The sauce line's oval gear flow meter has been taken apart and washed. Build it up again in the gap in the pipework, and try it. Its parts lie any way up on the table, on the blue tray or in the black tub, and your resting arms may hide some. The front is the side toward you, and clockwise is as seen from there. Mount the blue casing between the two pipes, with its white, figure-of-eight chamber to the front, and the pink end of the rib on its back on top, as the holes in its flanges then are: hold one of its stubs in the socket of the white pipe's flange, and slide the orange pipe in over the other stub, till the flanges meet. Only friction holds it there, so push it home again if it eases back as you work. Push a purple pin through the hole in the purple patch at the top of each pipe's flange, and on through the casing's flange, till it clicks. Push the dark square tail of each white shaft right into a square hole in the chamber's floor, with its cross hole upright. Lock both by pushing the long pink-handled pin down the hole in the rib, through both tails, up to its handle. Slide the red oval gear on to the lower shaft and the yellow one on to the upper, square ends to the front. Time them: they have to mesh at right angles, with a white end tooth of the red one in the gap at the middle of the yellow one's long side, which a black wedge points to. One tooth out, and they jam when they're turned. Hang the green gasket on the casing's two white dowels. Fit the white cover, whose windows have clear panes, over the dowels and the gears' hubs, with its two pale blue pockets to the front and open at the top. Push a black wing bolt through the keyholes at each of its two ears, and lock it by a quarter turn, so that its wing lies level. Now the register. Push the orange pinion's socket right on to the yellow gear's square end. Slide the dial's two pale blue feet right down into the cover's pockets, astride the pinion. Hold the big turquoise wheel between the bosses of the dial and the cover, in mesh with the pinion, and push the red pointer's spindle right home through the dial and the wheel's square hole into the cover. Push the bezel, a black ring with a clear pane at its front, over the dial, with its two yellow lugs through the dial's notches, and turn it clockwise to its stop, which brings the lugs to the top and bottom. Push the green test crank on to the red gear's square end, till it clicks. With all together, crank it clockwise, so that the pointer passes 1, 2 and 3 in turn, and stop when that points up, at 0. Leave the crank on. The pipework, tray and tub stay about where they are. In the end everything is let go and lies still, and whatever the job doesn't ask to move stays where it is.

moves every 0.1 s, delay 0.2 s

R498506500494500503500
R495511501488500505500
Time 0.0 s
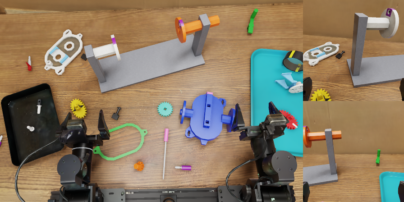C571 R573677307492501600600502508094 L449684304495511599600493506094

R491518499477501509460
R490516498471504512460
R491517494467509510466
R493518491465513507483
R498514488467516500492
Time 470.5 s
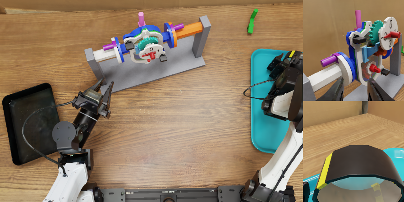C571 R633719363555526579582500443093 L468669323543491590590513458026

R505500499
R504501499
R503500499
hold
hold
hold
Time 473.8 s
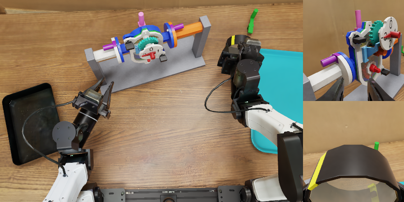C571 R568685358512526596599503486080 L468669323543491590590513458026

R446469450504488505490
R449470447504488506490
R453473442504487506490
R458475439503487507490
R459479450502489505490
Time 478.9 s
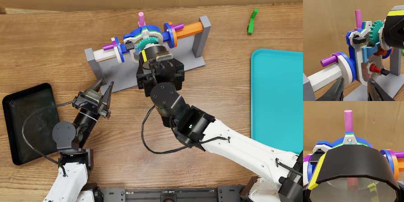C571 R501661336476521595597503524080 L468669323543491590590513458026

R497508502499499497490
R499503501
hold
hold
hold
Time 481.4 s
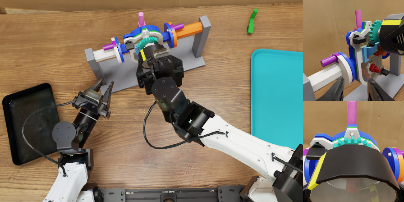C571 R500664339472524593596499529080 L468669323543491590590513458026

hold
hold
hold
hold
hold
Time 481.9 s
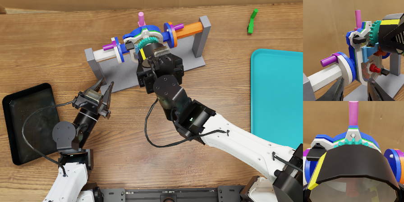C571 R500664340470525592595499531080 L468669323543491590590513458026

hold
R500500500501500500490
R499500501
R499501503502501499490
R499500505503502499490
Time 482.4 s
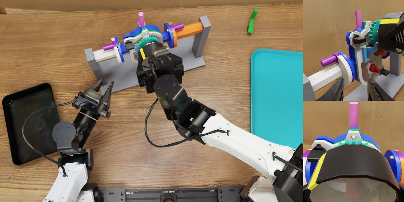C571 R500664340470524592595499531080 L468669323543491590590513458026

R501500506502503499490
R503499506502504499490
R503499505502504499490
R503500505501504499490
R504501504501504499490
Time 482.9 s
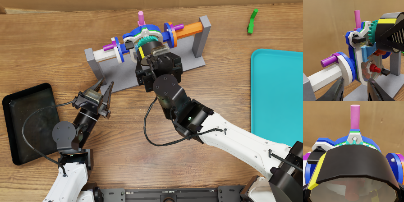C571 R499664341470521593595499531080 L468669323543491590590513458026

R503501504501504499490
R504501504501504499490
R504501504501504499490
R503501504501504499490
R504501504501504499490
R504501504500504499490
R504501504500504499490
R503501504501503499490
R503501504501504499490
R503501504501504499490
R502500504498503499490
R501499504496503498490
R501498504497503499490
R501498504498503500490
R501498505
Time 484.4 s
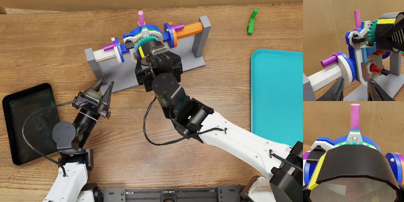C571 R499664341471524593595497531080 L468669323543491590590513458026

R502498506
R502498505
R502498505
R502498505
R502498505
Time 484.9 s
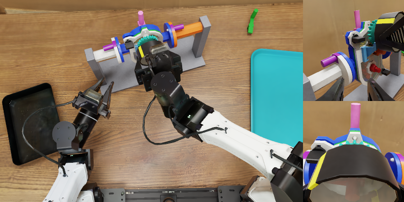C571 R499663341471525592595497531080 L468669323543491590590513458026

R502498505
R502498505
R502498505
R502498505
R502499505
R502498505
R502499505
R502499505
R502499505
R502498504500502503490
R503498504498502505490
R503498504498502507490
R502498504497502509490
R502498503497501511490
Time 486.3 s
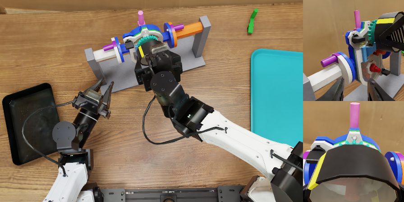C571 R499664341471526592595498530080 L468669323543491590590513458026

R501498503496501513490
R502498503497501512490
R502498503498500509490
R500499501498499507490
R498499499498498506490
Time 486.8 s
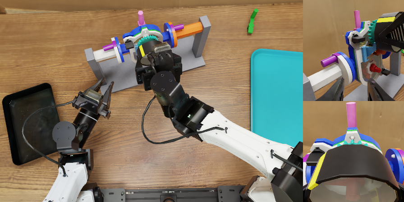C571 R499664341471526592596505529080 L468669323543491590590513458026

R498499499498498506490
R498499498498498506490
R497499498498498506490
R497499498498498506490
R497499498498498505490
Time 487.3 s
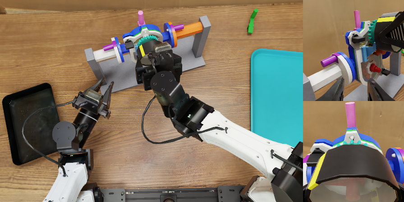C571 R499664341471526592596507528080 L468669323543491590590513458026

R499499499498498506490
R500499500498498507490
R500499500497498509490
R500499500497498510490
R500500500497498512490
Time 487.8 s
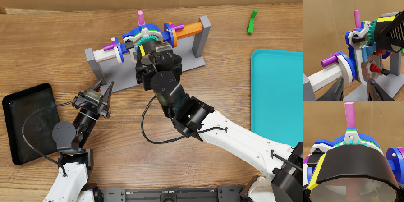C571 R499664341470526592596509528080 L468669323543491590590513458026

R500500500496499513490
R500500500497499512490
R500500500497499511490
R500500500498498509490
R500500500498498507490
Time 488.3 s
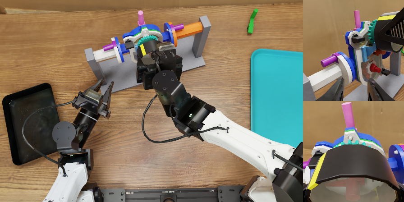C571 R499663341469526591595517528080 L468669323543491590590513458026

R500500500499499506490
R500500500499499506490
R500500500499499506490
R500500500498499508490
R500500500497499510490
R500500500496498515490
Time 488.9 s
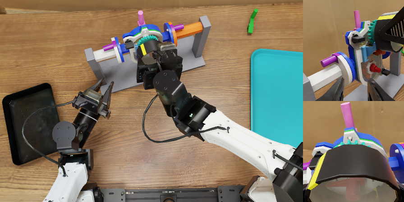C571 R499663341468526591594519528080 L468669323543491590590513458026

R500500500495498520490
R499500499494498523490
R499500499493499525490
R499500500493499525490
R499500500492498526490
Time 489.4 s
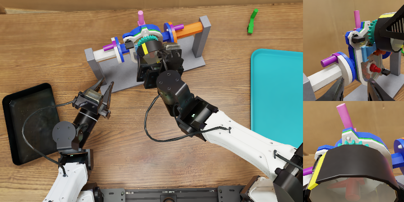C571 R499663341464525590590534527080 L468669323543491590590513458026

R499500500492498526490
R499500499492498525490
R499500499493499523490
R499500500493499521490
R499500500494499520490
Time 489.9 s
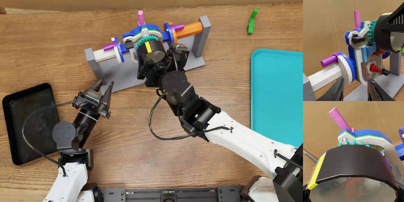C571 R499663341458521588578557523080 L468669323543491590590513458026

R499500500494498519490
R500500500495498516490
R500500500496498513490
R500500500497499509490
R500500500497499508490
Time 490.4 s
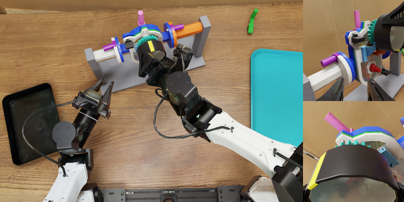C571 R499663341455518587567572520080 L468669323543491590590513458026

R500500500497499507490
R500500500498499507490
R499500499499499504515
R498500498500500500515
R498501497500499498510
R496501496
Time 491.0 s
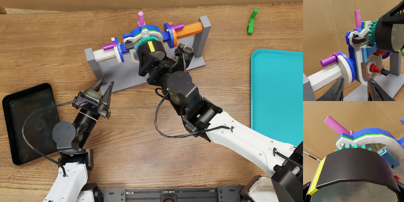C571 R499663341455517588565574519088 L468669323543491590590513458026

R498500494
R499500491
R504498483
R509497476
R516494464
R519492457
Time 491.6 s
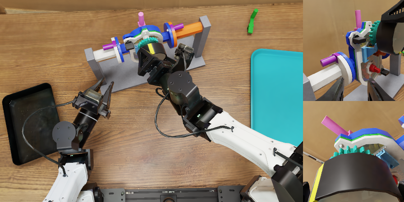C571 R500663341455518588565574518093 L468669323543491590590513458026

R531502464499502493500
R542512475497505488500
R556528489493508480460
R566536498491509474460
R573540499490509472478
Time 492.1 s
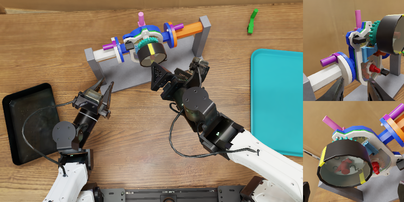C571 R511663330458524588571569514083 L468669323543491590590513458026

R572540494489507472500
R569540485486504473500
R566540479484502474500
R555531489485500478500
R545522502487499482500
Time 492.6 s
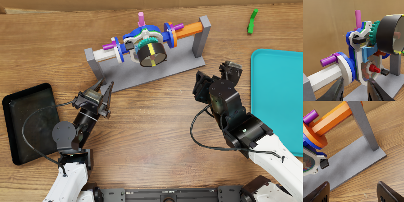C571 R543679330487552584591540489051 L468669323543491590590513458026

R529510530490498486500
R517498554494497489500
R514496568497497492500
R516500570498497493500
R521507568498497493500
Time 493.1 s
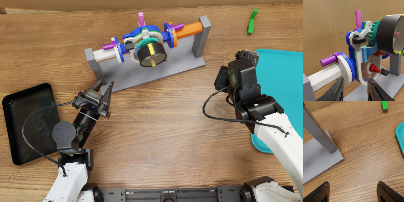C571 R561686341506566575596517477051 L468669323543491590590513458026

R524512567497497493500
R528520563497497494500
R531524561498497495500
R534531555497497495500
R536534551497497495500
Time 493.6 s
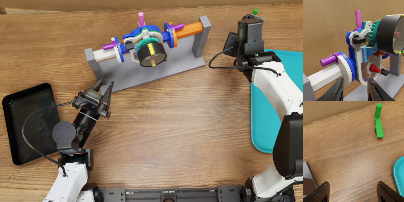C571 R574692371514569571596509473051 L468669323543491590590513458026

R537537546497497495500
R538540542498497496500
R530533531498496497500
R521526521498496497500
R506511512500495498500
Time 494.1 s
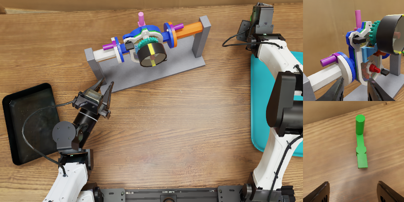C571 R593709392520571568595502470051 L468669323543491590590513458026

R496501507501495499500
R492497504501495500500
R493498503500496500500
R493498503500497500500
R493499503500497500500
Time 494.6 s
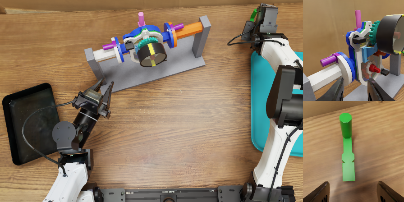C571 R599714395521571567596499471051 L468669323543491590590513458026

R493501501
R495502500
R497502500
R498502499
R499502499
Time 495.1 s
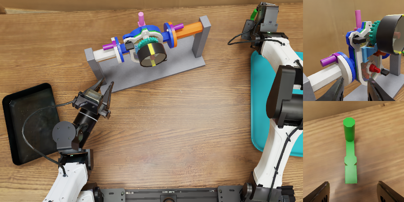C571 R598713396520570568596499473051 L468669323543491590590513458026

R499502499
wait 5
R500505503
R500510507500499501500
R502516514
R503518517501498501500
R504516517
R504511515
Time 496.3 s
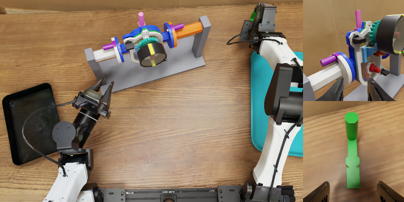C571 R598718398519572567596500474051 L468669323543491590590513458026

R505505515
R505502513
R505501511
R505503509
R505502507
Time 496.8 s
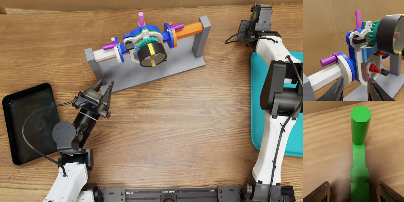C571 R598724403517572568597500475051 L468669323543491590590513458026

R505503506
R506503506
R506503505
R505502503
R505500501
